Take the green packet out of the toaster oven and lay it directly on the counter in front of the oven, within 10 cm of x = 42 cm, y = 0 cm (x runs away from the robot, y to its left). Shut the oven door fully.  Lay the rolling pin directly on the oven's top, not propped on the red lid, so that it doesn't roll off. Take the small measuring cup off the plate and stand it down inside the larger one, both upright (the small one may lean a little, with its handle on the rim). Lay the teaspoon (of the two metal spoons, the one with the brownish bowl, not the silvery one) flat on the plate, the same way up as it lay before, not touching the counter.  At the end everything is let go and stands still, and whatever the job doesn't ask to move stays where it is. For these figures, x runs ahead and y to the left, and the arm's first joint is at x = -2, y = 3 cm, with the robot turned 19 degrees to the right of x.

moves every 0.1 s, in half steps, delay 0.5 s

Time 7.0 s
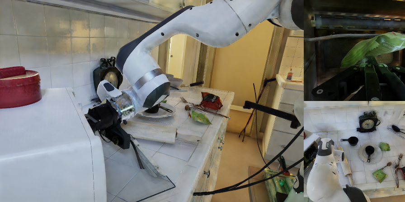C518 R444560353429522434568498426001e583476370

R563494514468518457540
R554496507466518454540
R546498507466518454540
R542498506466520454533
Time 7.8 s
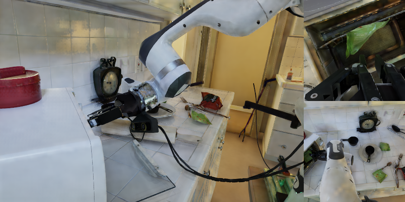C518 R458557365425525438549459423025e596469374

R535502501468520455500
R533504500468520455500
R532506498466520454500
R530510497466520454500
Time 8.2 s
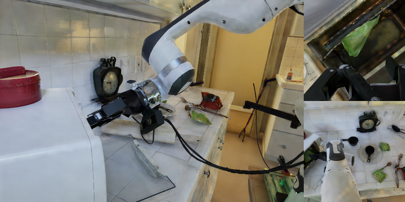C518 R460556366425528441534439428055e599468375

R528514497466520454500
R524520496468520457500
R520522493473518460500
R518524492478516466500
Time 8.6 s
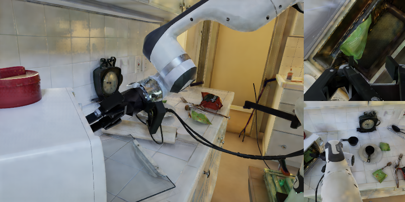C518 R461557367425533442514423438055e601467375

R516526494481514468500
R514528493483512469500
R512530495483512469500
R510530494485510471500
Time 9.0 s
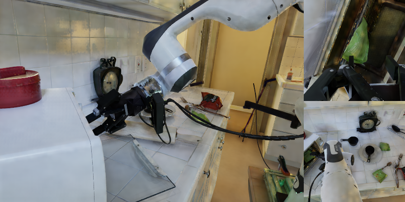C518 R462558367426537443490411455055e601467375

R507524496491508477500
R507518498496504483500
R506514500501502488500
R504510501502502490500
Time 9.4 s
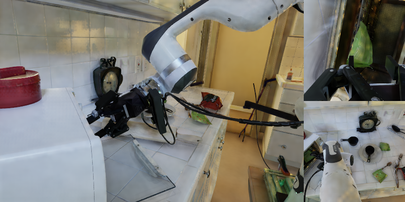C518 R463560366427538443479409466055e601467374

R504508501502502490500
R504508501502502490500
R502506499502502492500
R503502497
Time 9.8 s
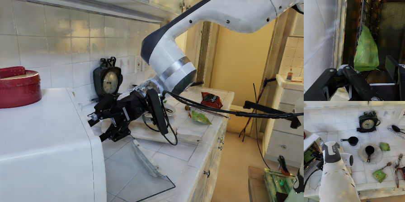C518 R463562366429540443470408473055e600467374

hold
hold
R503498505
R503498505
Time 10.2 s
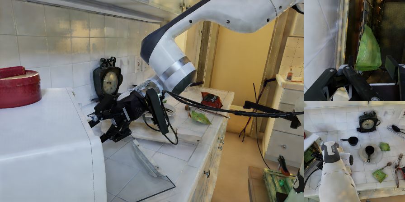C518 R464563366429543443467409473055e600467374

R501498502
hold
R503498497
R503498497
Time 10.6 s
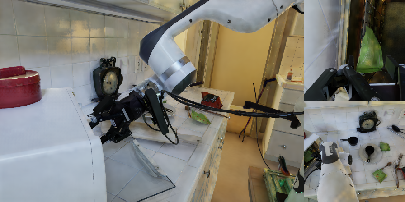C518 R464564365430544444465410473055e600467374

R502498499
hold
hold
hold
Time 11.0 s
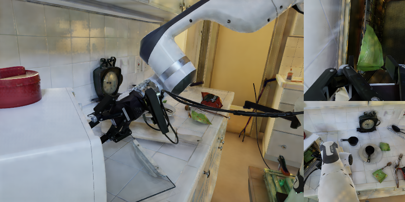C518 R463564366430544444465410473055e600467374

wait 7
R488504499
R474510498
R465516491
R456522487
R449528481
R444530476
R448528479
R451526483
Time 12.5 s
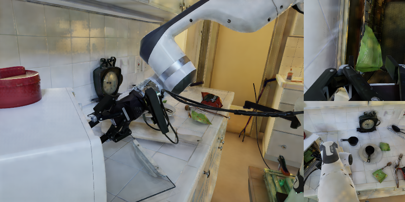C518 R463563366430544444466410473055e600467374

R457522489
R462518495
R468502496
R472488497
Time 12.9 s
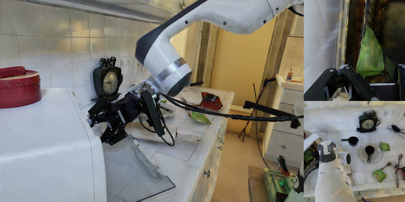C518 R460565363431544443466410472055e597468373

R474482498
R478482498
R482486498500506500460
R486490499500504498460
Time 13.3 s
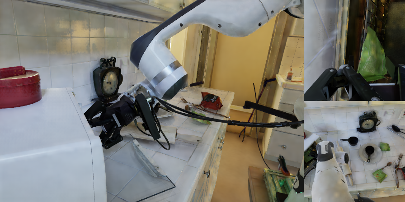C518 R458567361431544443466410472055e594470372

R488494499500504498460
R488496499500504498460
R488496499501504496467
R490496499501504496476
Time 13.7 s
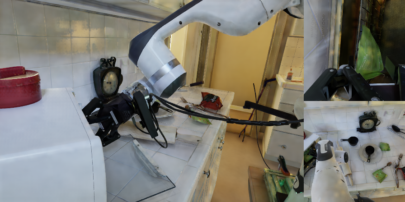C518 R456564361430543443467410472053e593470371

R492490500501504496486
R493484502503504497495
R497478505
R502472509
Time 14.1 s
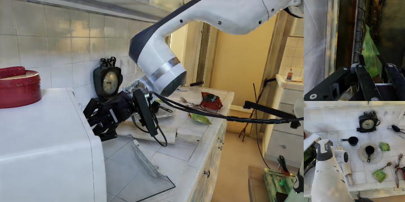C518 R456563361430543443467410473019e594470372

R502478509
R500488506
R501498504
R501506504
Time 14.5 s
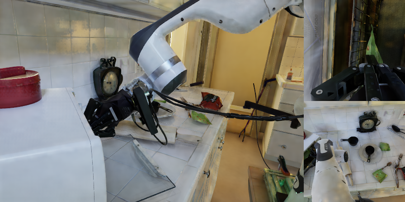C518 R456561361430543443467409473003e595469372

R501510504
R501508504
R500506502
hold
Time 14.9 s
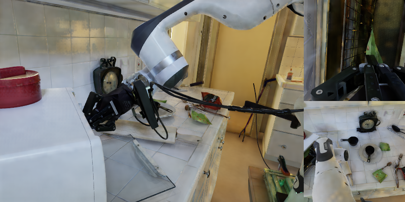C518 R456557362430542443467409473003e597468372

hold
hold
hold
hold
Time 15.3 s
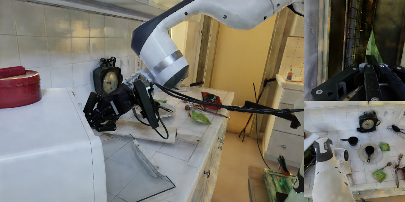C518 R456558363430543444466410473003e597468372

hold
R523494514
R547490526
R569488536
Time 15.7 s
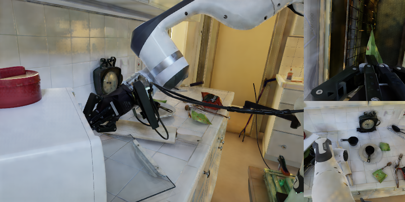C518 R456559362430544445465410473003e597468372

R584484544
R592482544
R597480541
R599484533500500500498
R600488527503500497498
R602492520506502491498
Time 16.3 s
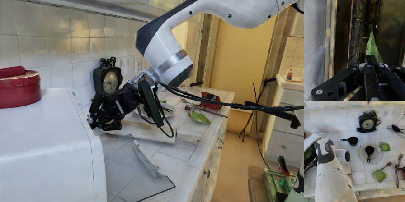C518 R461558365430545445464411472003e601467373

R603496516507504487498
R602496511510506484498
R603496509510506484498
R603498509511506482498
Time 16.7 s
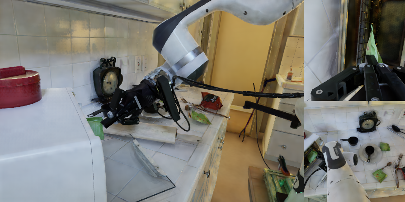C518 R471557371430546446463411472003e610464376

R603498509511508482498
R604500512511508482498
R604502512510508484498
R604506512508508484498
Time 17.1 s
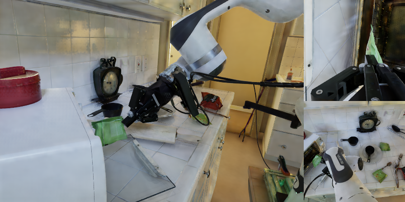C518 R485557375432554450457416468003e623462378

R604508514508508484498
R595520516508508485498
R585530515505506489498
R571546514502504492498
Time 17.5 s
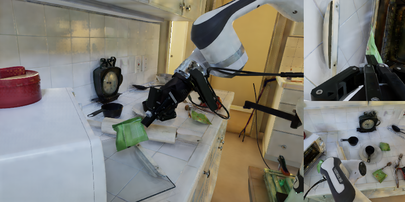C518 R498558377437564457447423464002e638462379

R560556515
R540556512
R525554508
R515552506
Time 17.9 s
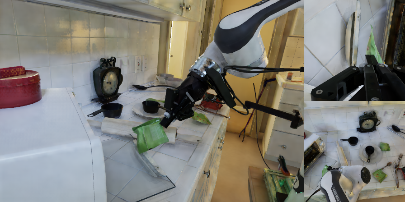C518 R513559379441572464439431461002e652464375

R512554503
R512562503
R514570503e450484510
R517584504503496488525e437482503
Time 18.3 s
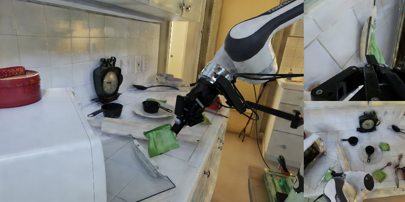C518 R520564381442574466437433462003e658466374

R519594505506496483525
R526594511511496474529
R525576517515498473520
R529552526518498469512
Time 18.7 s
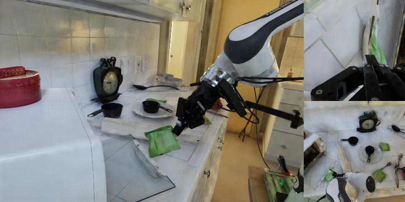C518 R521566382440572466438431463003e657466375

R534534529519500466500
R536512528517502465500
R540496522513502466500
R531474514506502475500
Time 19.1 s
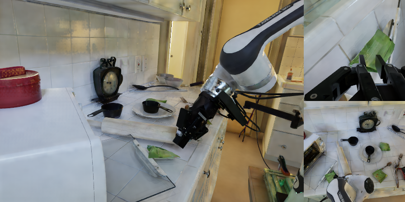C518 R525576382446578468434437459027e653464375

R522458510502502482500
R514464503497500489500
R511476499496500493500
R509490496494500492500
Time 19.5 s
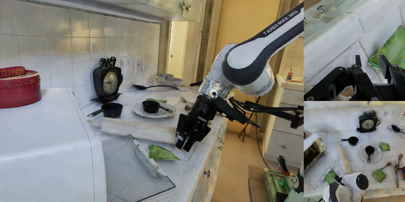C518 R528581386457587477426452453035e649463370

R509498496494500492500
R507500496494498492500
R507500498493498494500
R504498499495498495500
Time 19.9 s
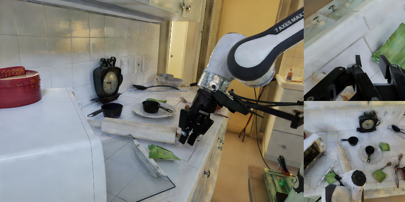C518 R531577388465592483422461451035e653464364

hold
hold
hold
R498504500
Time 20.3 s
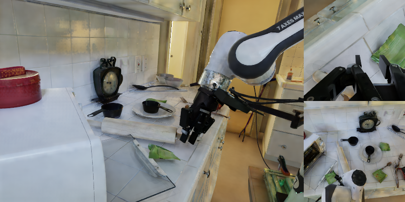C518 R532576388466592482421462452035e654465363

R498504500
R498504500
hold
hold
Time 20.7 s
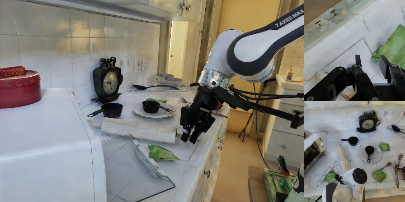C518 R533575388468593480421462452035e654465362

hold
hold
hold
hold
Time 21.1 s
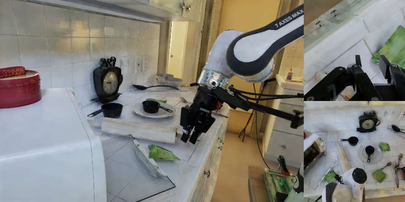C518 R533576388468593480421463452035e653465362

R492492475497490505500
R486484451491480510500
R480482425489474512466
R476482407484472513466
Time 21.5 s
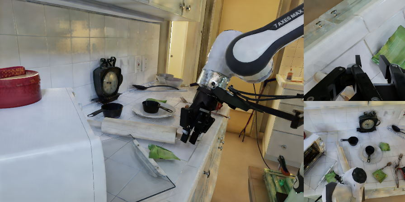C518 R533576388469593480421463452035e653465363

R476488401484474513469
R476496401483476512478
R475502403484478513487
R474506407485478511500
R471508410487480511500
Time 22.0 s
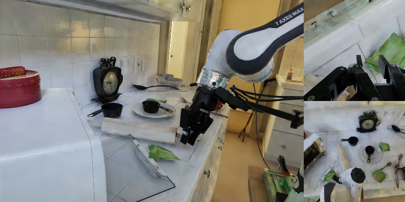C518 R531575383468592476427460445027e653465364

R469508412489480512500
R466518421489484512500
R464526429491486510500
R465538450494492507500
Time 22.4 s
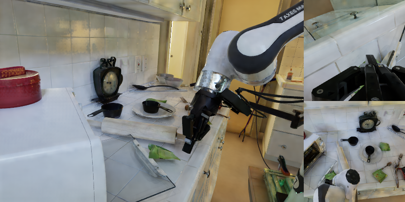C518 R528574369467588466437453438000e653464368

R465548466495496505500
R464552479
R463552484
R462542486
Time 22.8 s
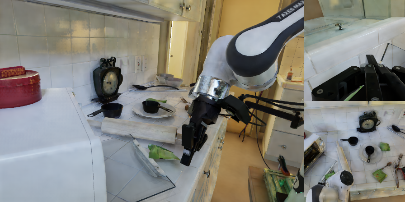C518 R525575356468585458447447434000e648463371

R462530486
R463520484
R463514484
R468508488
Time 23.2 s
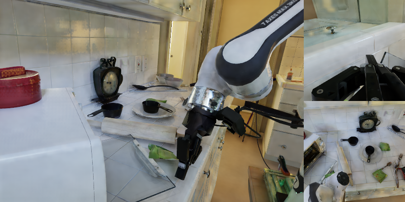C518 R521581350468583454451444433000e638461373

R474504489
R477484492501506502500
R479466493501506504500
R480446491501506504500
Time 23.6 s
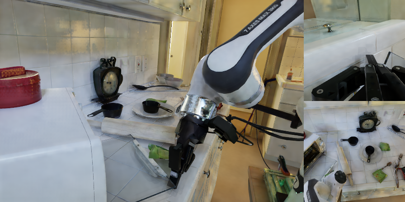C518 R517585348468583454452444433000e629461372

R482430491499506504500
R479410486499506504500
R473394483497508503500
R463380476495508503500
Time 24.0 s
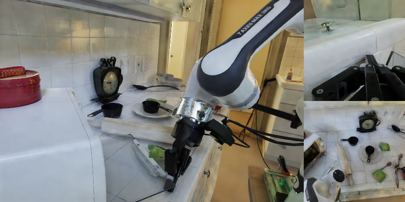C518 R515587347469583454451445432000e626461372

R454374470495506503500
R445382465496506501500
R443394463496506499500
R441408462497506497500
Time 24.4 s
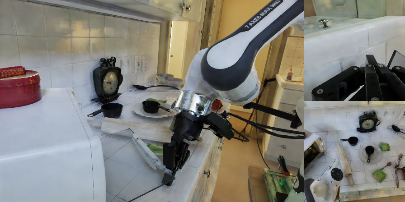C518 R513581347469584456452446431000e629461372

R437416463499504496500
R431424462500504494500
R425432461498504493500
R446456470498504493500
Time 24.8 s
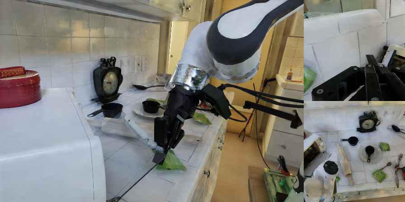C518 R506564343466583455453444432000e635461372

R466480481498504493500
R485498492498504493500
R497502497500504494500
R503500497499504496500
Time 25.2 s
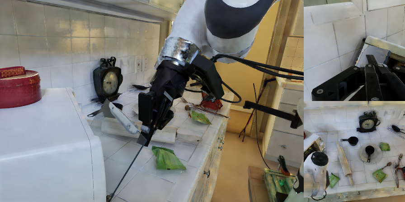C518 R498551339465582455453443432000e633461371

R503498495499504496500
R503496495
R503498497
hold
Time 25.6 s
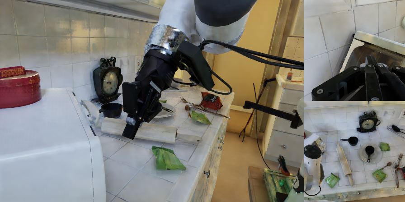C518 R491546336466582455453443432000e628461371

hold
hold
hold
R513510524504496499500
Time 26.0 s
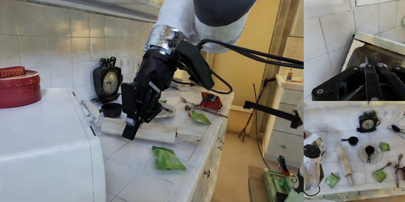C518 R491546335467583455451444433000e627461370

R525520548509494496500
R532528570514490495500
R535532583516488494500
R534532587516484494540
R531532588516482496540
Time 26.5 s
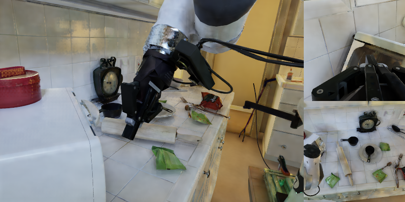C518 R491546335467583455451444433000e627461370

R524530586517482496540
R517530587517482496540
R508530584518480494540
R499530584516480494540
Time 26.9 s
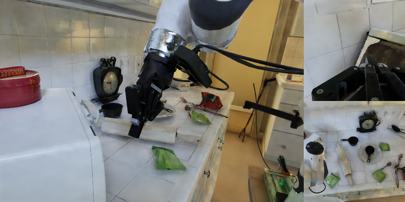C518 R493549343471587459450450429000e627461371

R489528584516480494540
R483528584516480494534
R480528586516480494525
R480528586516478494517
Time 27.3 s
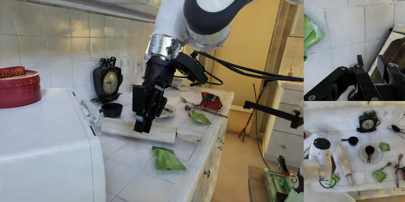C518 R498554359478592467453460421033e627461372

R480528586516478494508
R481528584514478493500
R481528584514478493500
R479528583516478494500
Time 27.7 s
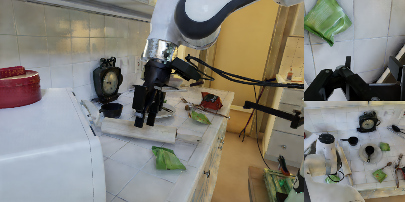C518 R498558373484595475457470415068e623461373

R479528583517478492500
R479528583517480492500
R482520555510484494500
R481522549507484496500
